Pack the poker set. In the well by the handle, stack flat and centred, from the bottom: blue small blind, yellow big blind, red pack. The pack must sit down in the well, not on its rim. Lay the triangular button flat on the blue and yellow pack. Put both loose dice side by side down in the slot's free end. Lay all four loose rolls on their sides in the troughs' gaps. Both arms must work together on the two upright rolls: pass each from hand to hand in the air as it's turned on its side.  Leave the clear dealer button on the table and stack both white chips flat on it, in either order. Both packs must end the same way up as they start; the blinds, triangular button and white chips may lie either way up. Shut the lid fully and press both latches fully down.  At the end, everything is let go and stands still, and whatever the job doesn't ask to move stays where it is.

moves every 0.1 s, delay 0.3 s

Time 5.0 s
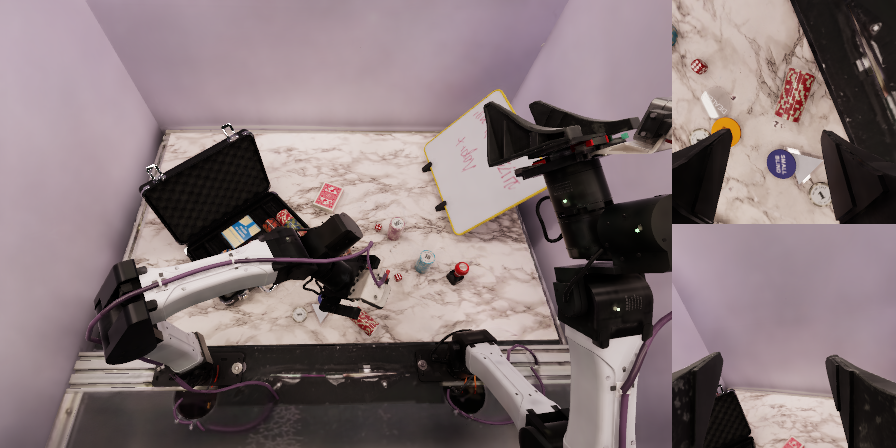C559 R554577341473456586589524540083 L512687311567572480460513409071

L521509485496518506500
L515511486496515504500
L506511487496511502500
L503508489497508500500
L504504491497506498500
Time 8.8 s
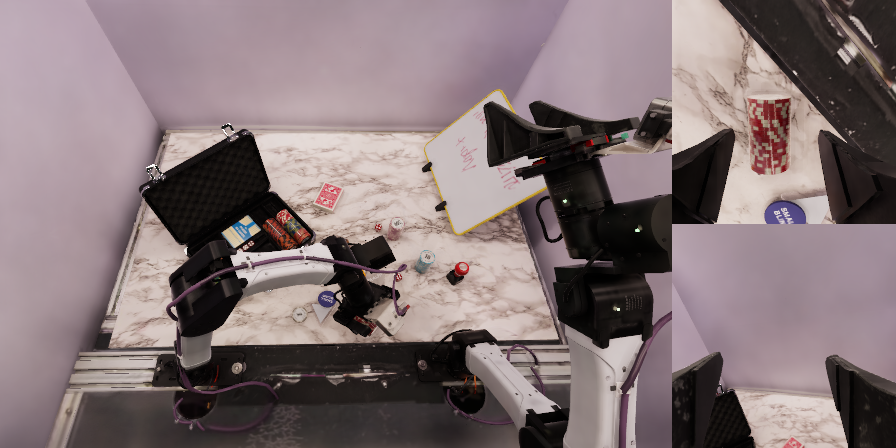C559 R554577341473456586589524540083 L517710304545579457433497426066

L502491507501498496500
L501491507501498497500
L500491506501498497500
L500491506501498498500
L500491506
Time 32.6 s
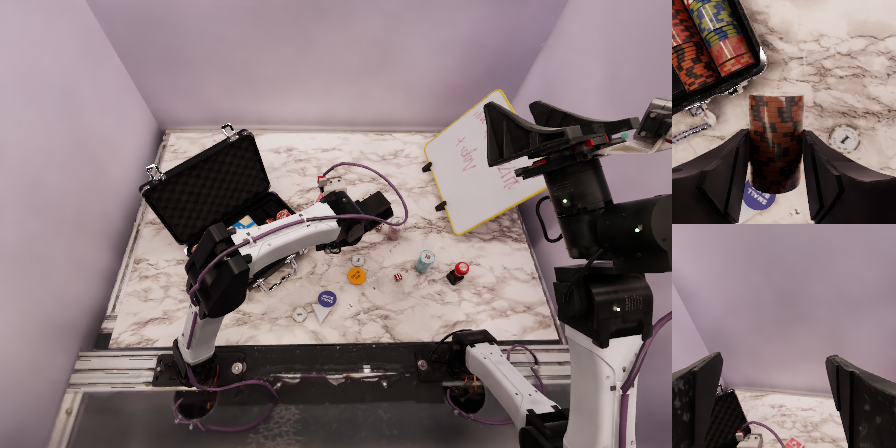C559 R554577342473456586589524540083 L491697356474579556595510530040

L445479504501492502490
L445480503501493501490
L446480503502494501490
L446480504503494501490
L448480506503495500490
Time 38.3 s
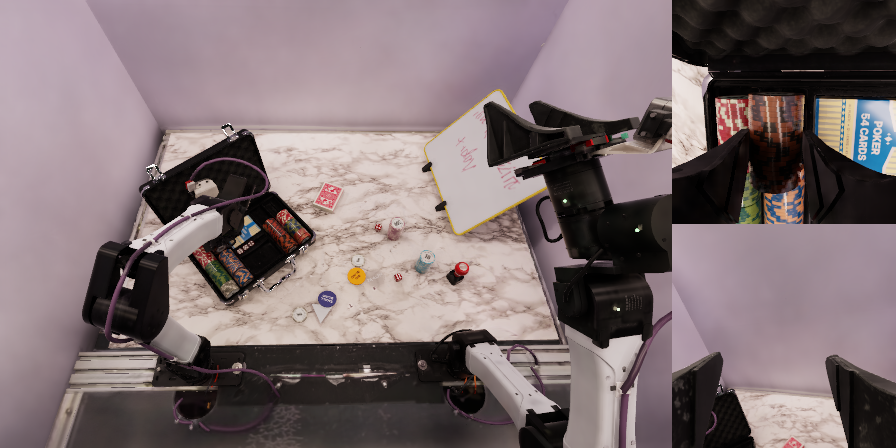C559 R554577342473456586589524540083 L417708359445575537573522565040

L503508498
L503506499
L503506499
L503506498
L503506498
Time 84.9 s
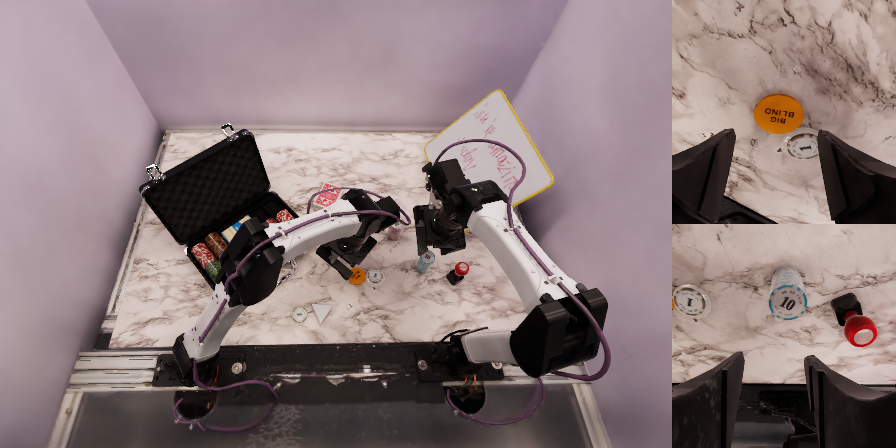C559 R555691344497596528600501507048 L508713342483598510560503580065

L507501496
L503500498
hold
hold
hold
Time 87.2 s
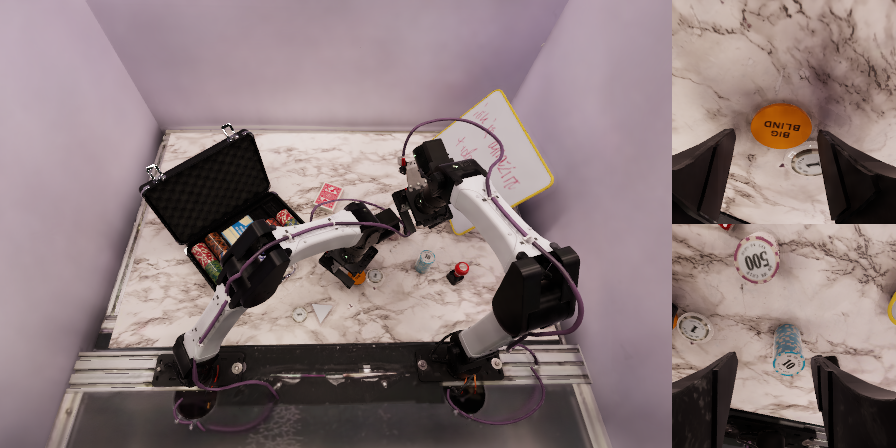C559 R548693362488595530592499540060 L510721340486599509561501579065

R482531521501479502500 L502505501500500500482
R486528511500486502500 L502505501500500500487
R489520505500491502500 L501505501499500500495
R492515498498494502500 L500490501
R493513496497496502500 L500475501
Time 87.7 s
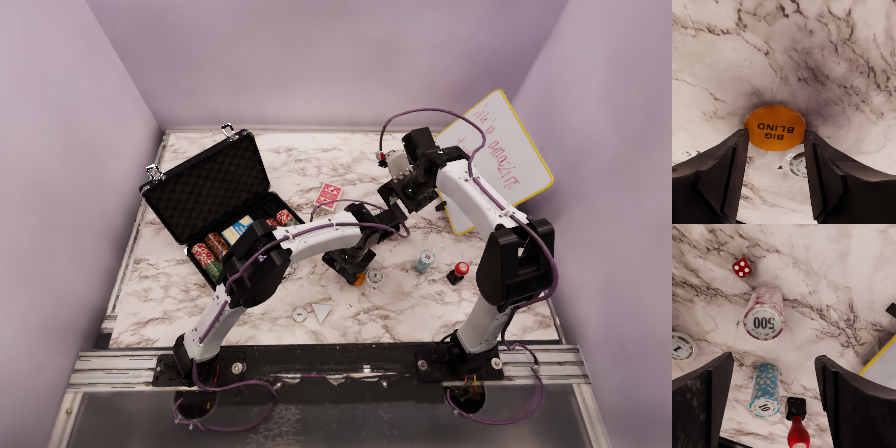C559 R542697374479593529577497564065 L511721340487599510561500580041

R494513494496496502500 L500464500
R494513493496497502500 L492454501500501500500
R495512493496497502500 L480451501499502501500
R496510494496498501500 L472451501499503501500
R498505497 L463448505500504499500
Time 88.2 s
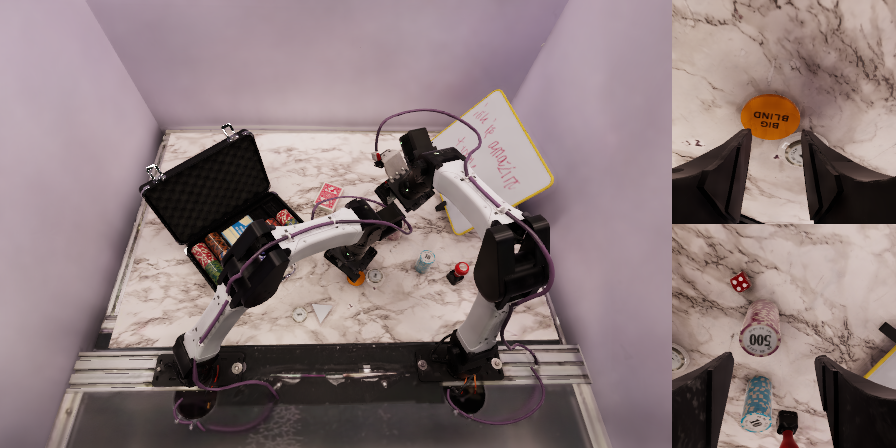C559 R541699376477593530574496567065 L512717341487599510561500580039

L459448509502505497500
L453454508502505497500
L448467506501506499500
L448477506501507500500
L449483508501508500500
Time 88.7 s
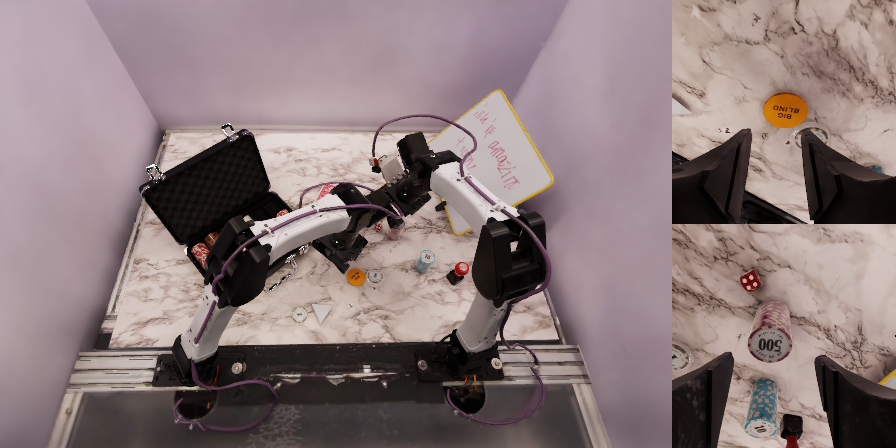C559 R540702374475593526572500569065 L502707343486599509561502579039

L452484511503509498500
L454485513504509497500
L455485513505509497500
L456486514505509497500
L455489514505510497500
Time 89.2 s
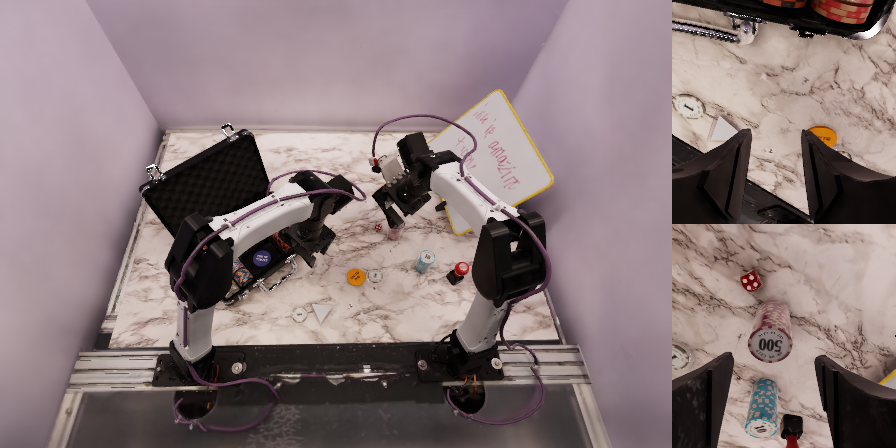C559 R540702374475593526572500569065 L482703344484599506563506577039

L455491515505510497500
L455495514505510497500
L458498514505509497500
L463500512505509498500
L473499511505508497500
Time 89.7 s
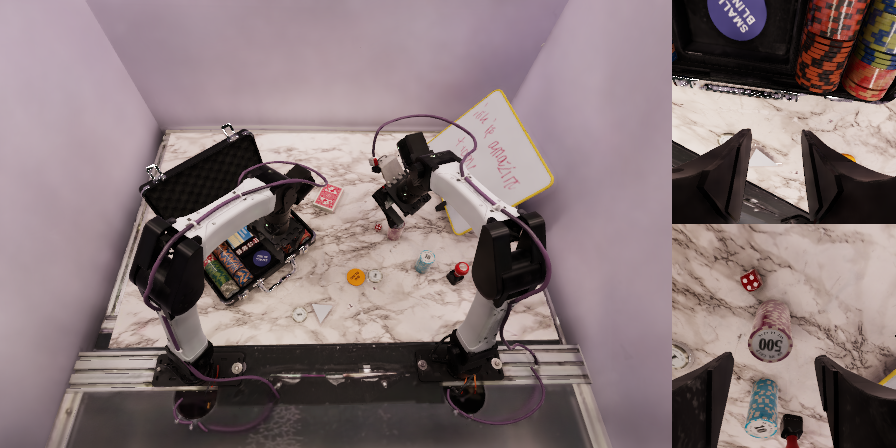C559 R540702374475593526572500569065 L464703347485599506567506574039

R500498501 L482501510506508497500
R500498501 L489502509506507497500
R500498502 L492503508506506497500
R500498502 L493502508506505497500
R500498502 L494500508506504497500
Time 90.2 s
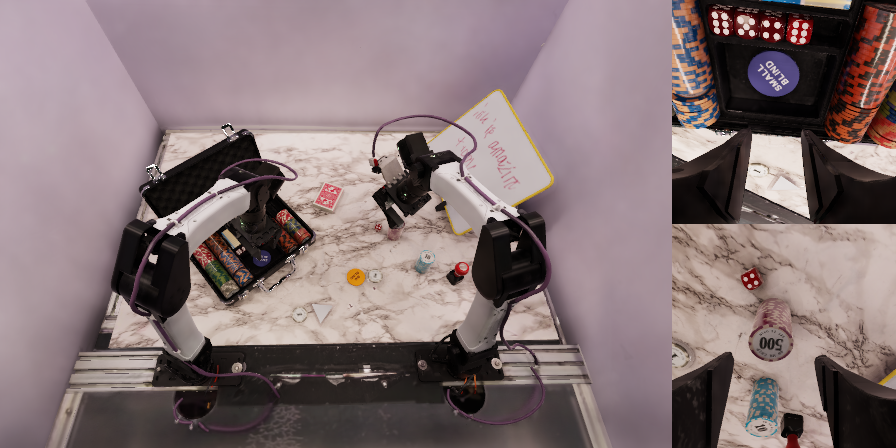C559 R540702374475594525572500569065 L451706350485599506570506571039

R500498502 L495498508506503497500
R500498502 L496497508506503497500
R499498502 L496497508506503497500
R500498502 L496497508505503497500
L497495507505502497500
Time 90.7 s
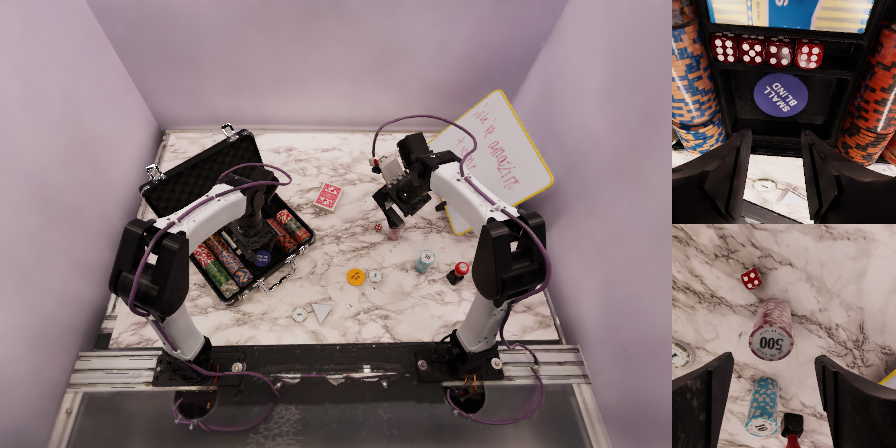C559 R540702374476594525572500569065 L448712350486599507572506569039

L499492507505502497500
L499492506505502498500
L500491505504502498500
L499491505504502498500
L499491505504502498500
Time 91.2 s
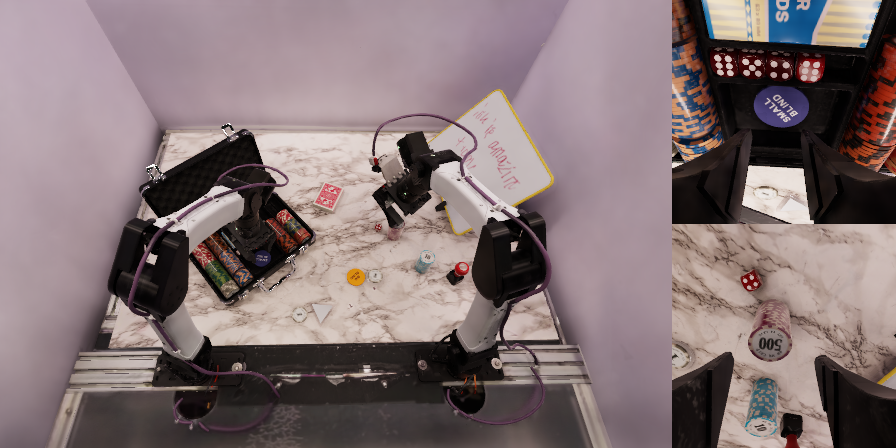C559 R540702374475593526572500569065 L447713351486599508573505569039

L500491504504502498500
L500493503503501499500
L501496501
L500500500
hold
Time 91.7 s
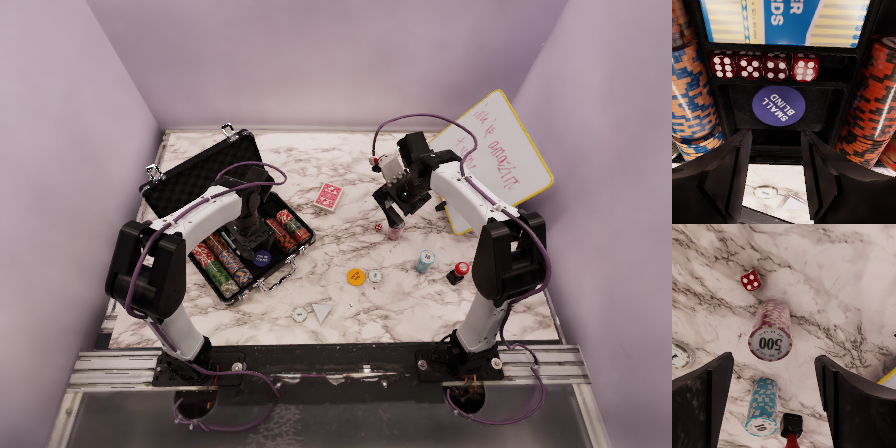C559 R540702374475593526572500569065 L447712352488599511574502568039

hold
L502480499
L505459499
L519460496500498500505
L533469492500497500505
L542486483498495500500
L532495483496495501500
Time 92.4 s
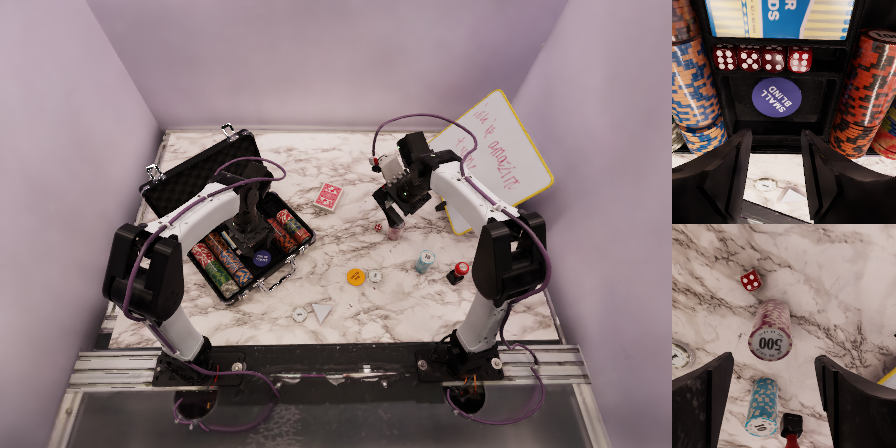C559 R540702374475593526572500569065 L447706353488599512574500567039

L532500488497493502506
L534504491497492502506
L542507490497491502505
L535506491498493502500
L534505492499492502506
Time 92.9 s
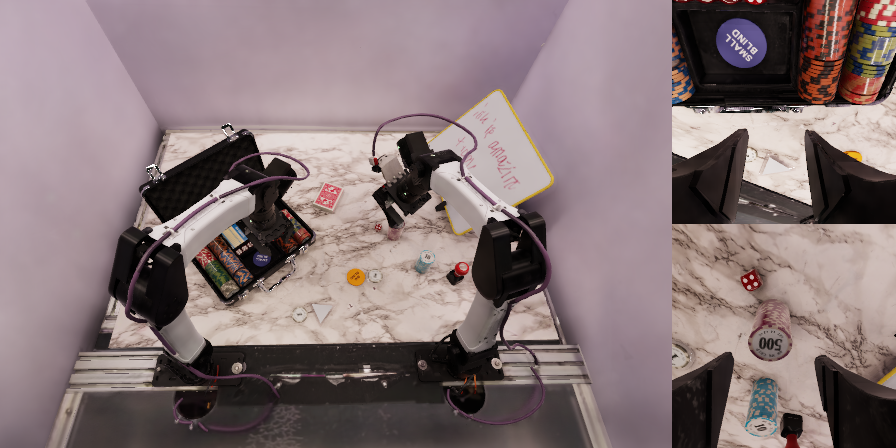C559 R540702374475593526572500569065 L460700350491599514574498568046

L535505493499491503506
L542505492499491503500
L535506492499493503500
L533507491499493503506
L532506491499492504506
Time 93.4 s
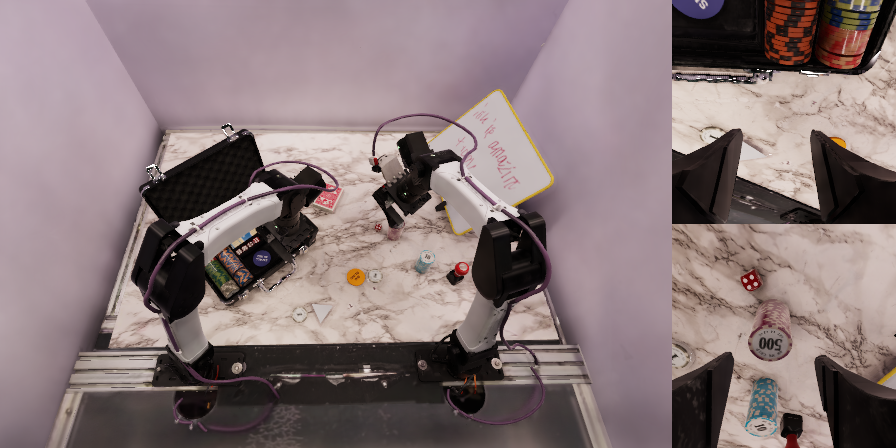C559 R540702374475593526572500569065 L475702347491599512571498571054

L540506491499492503500
L533506491499493504500
L531508489499493504506
L530507490498492504506
L533507490499492504500
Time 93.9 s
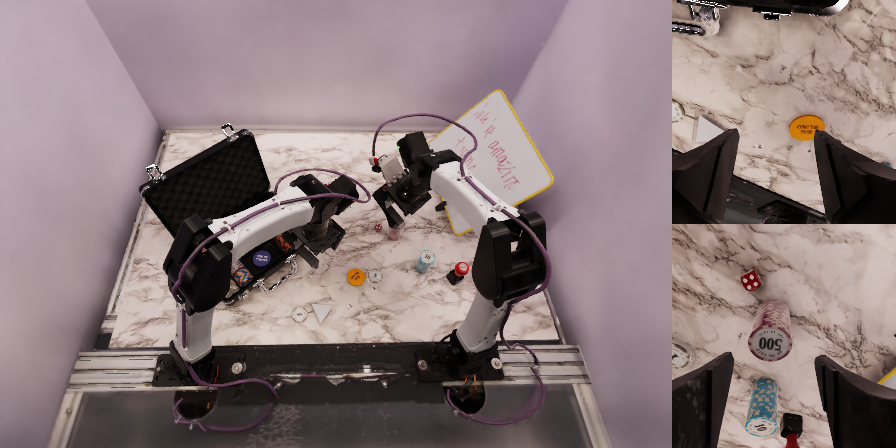C559 R540702374475593526572500569065 L491703345491599512568497573059

L531508489499493504500
L522513488498494505500
L513515491498495505500
L508516494498495505500
L506515494499496504500
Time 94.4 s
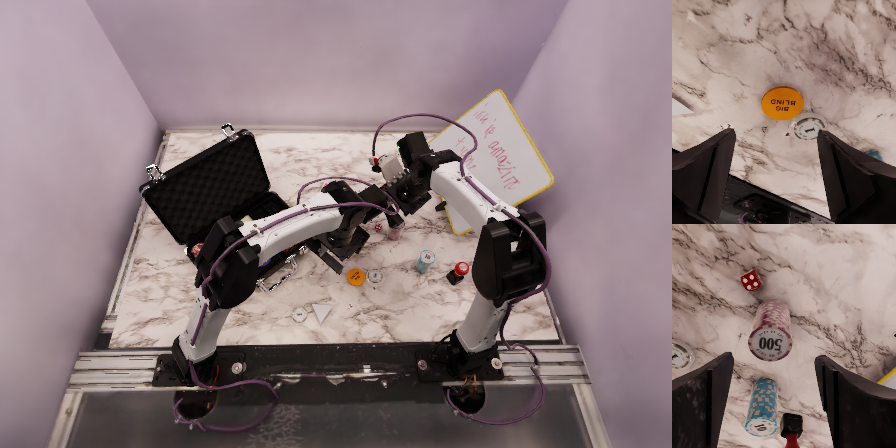C559 R540702374475593526572500569065 L505705343491599512565497576065

L507513494499497504500
L508512494500497503500
L509512495500497503500
L508513496500497503500
L509512497500498502500
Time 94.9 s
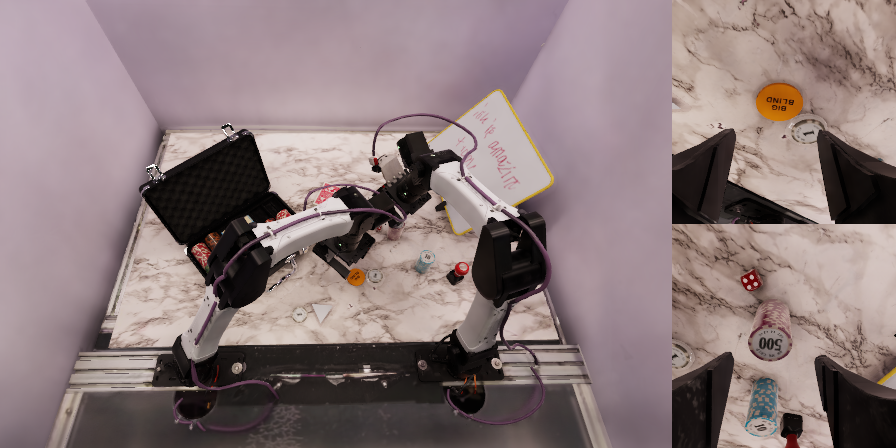C559 R540702374475593526572500569065 L508709341489599510563499578065

L508509498
L507507498
L506505498
L506505498
L505505498
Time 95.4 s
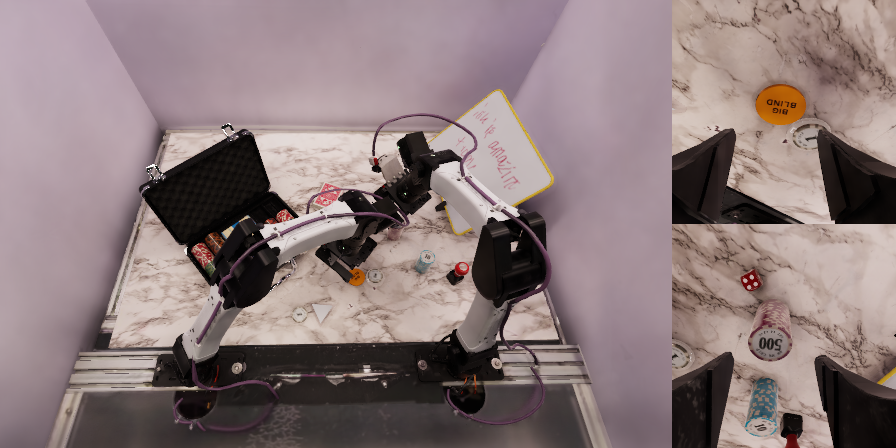C559 R540702374475593526572500569065 L509712340487599509562501579065

L505505497
L504504498
L502503499
hold
L498499501
L498499501
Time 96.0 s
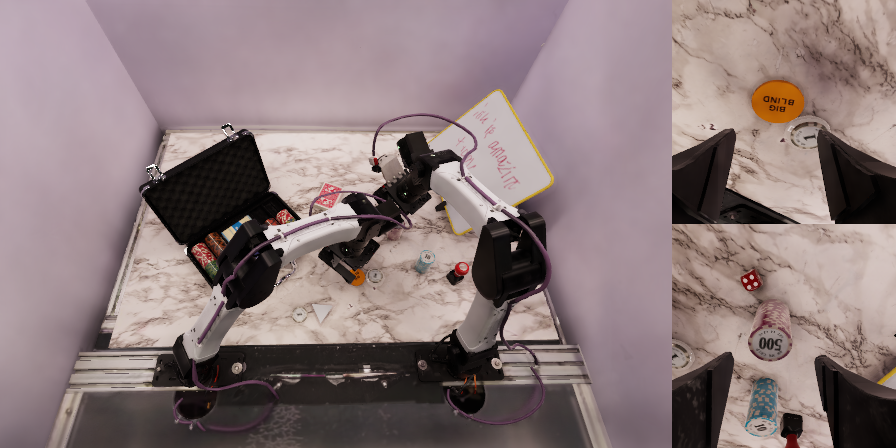C559 R540702374475593526572500569065 L511713340487599509561501579065

L498499501
L498500500
L497500500
L497501499
L497501499
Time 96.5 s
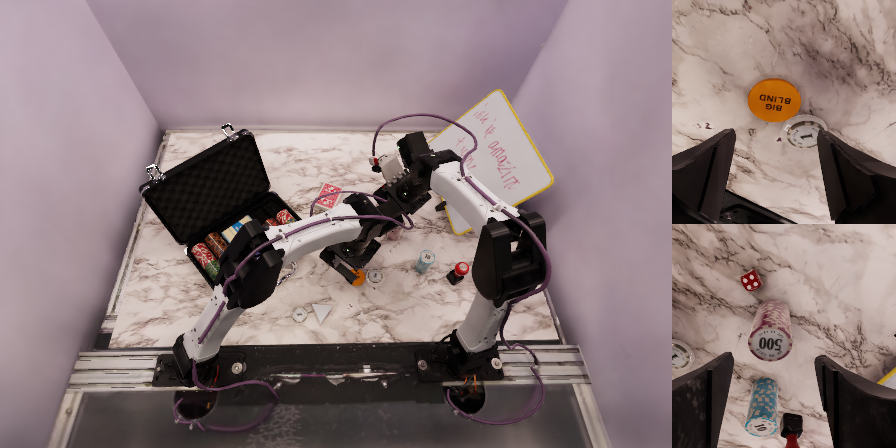C559 R540702374475593526572500569065 L511713340487599510561500579065

L498501499
L498501499
L498509499
L498517498
L497525498
L498531498
L502525501
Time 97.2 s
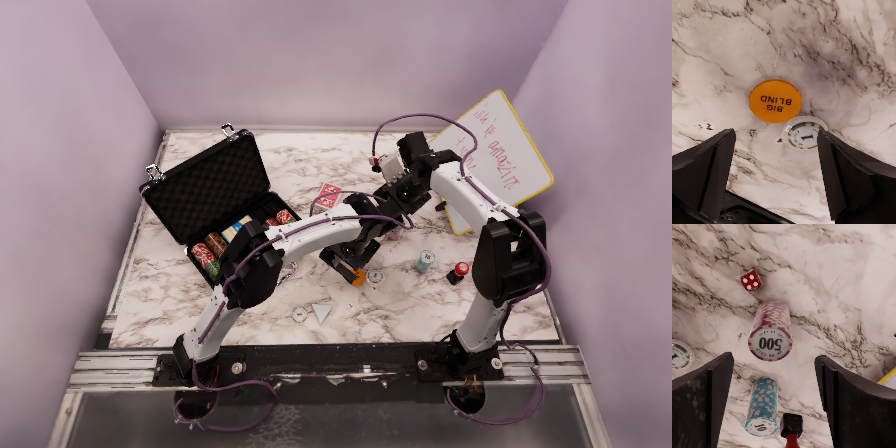C559 R540702374475593526572500569065 L511713340487599510561501579065

L505519503
L506513503
L504511502
L503509501
L502508501
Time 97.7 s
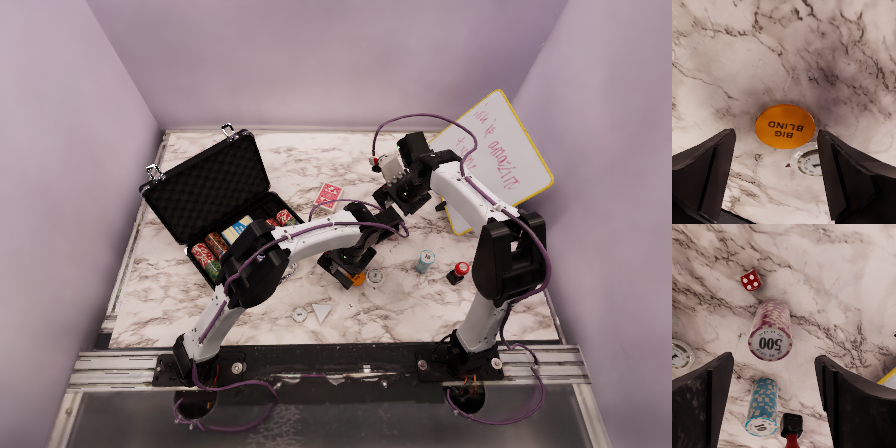C559 R540702374475593526572500569065 L509720339485599508561503579065

L501507501
L501507500
L501507500500500500490
L500505500500500500490
L501503500500500500492
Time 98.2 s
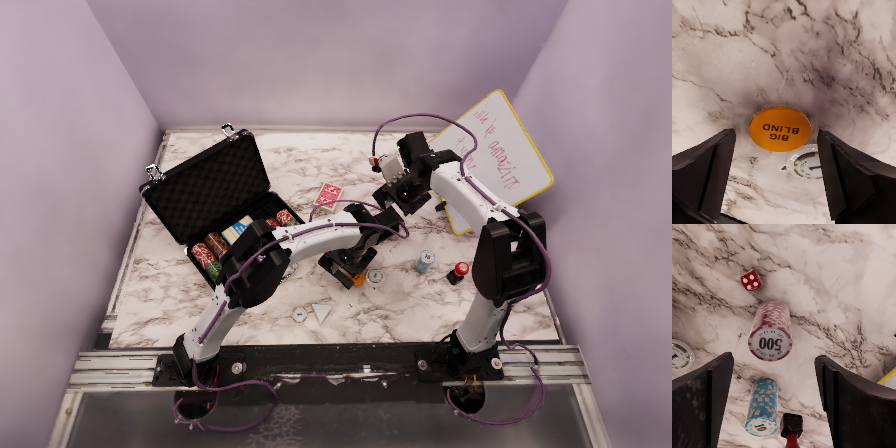C559 R540702374475593526572500569065 L510721339486599509561501579065

L500502499
L500502499
L499502499
L499502499499500501483
L500502499499500501483
L499502499499500501487
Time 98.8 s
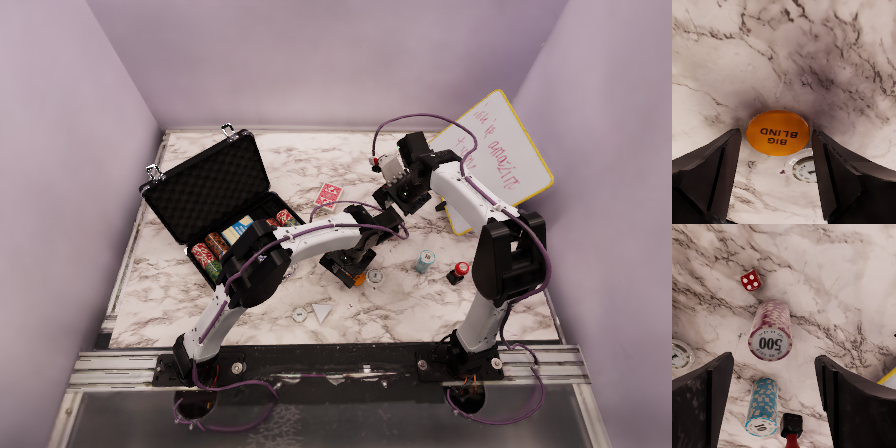C559 R540702374475593526572500569065 L510722340486599510561501580056

L499502499499500501490
L499502499499500501490
L499502499499500501490
L499481499
L498461499
L486444501500501500490
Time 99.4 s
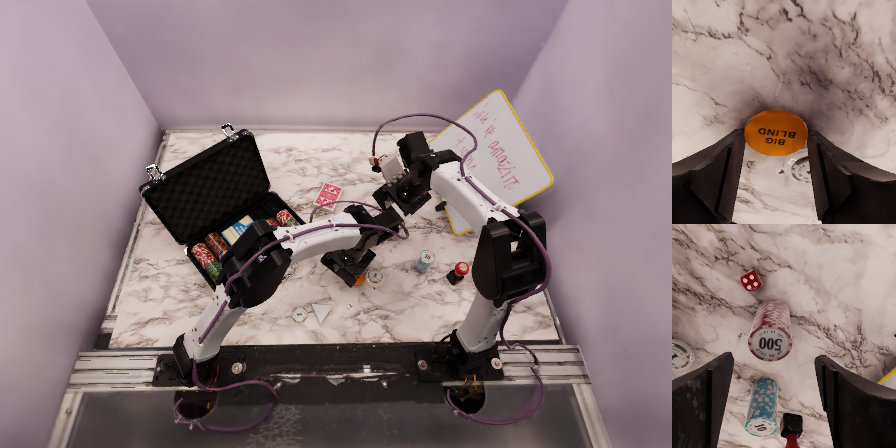C559 R540702374475593526572500569065 L510722340487599510561500580048

L475430503501502499490
L462436505501503498490
L455438509502504497490
L451446513503504495490
L448460511502506497490
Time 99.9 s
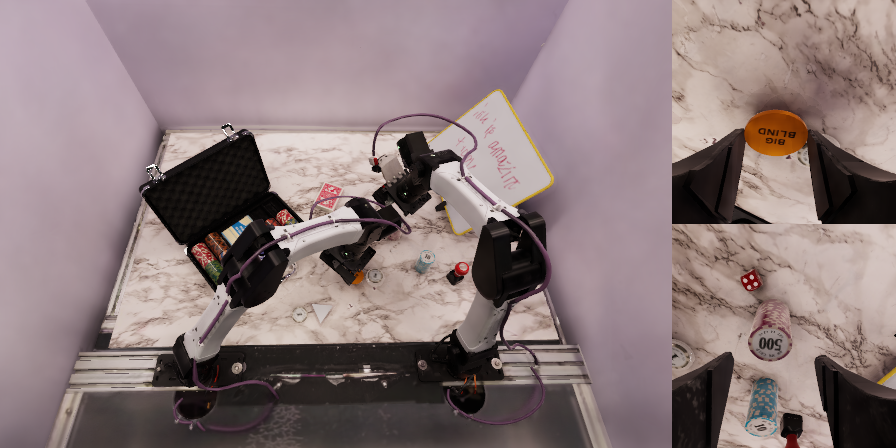C559 R540702374475593526572500569065 L508716339482598507561505579048

L448471510502507497490
L451476510503508497490
L453477513504508495490
L456477516506508494490
L458478518507508493490
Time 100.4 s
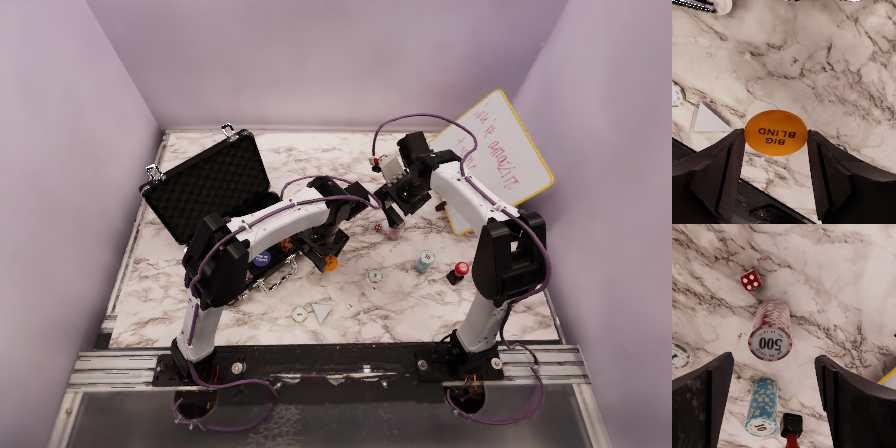C559 R540702374475593526572500569065 L489705342482598505563508577048

L457481517507508494490
L458484517508508494490
L457486517508509494490
L458490517508508495490
L460493517508508495490
